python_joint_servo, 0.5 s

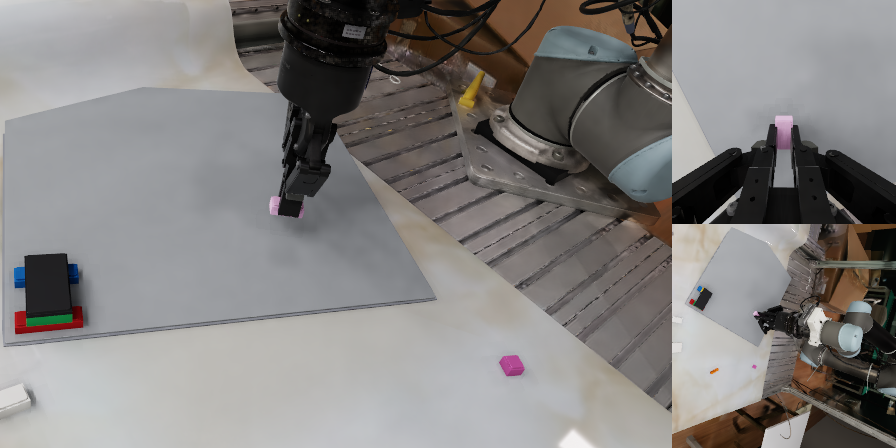R joints -19 -92 116 -114 -90 20, 448 -36 52, 1 1 -100, -60 -80 -1, 15. Camera 833 290 427, -65 -45 -61, -70 67 25
arm.servo_j([-0.327, -1.613, 2.033, -1.991, -1.569, 0.343])
arm.gripper.move(0.015)

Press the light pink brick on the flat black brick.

arm.servo_j([-0.323, -1.568, 1.960, -1.984, -1.557, 0.312])
arm.gripper.move(0.000)
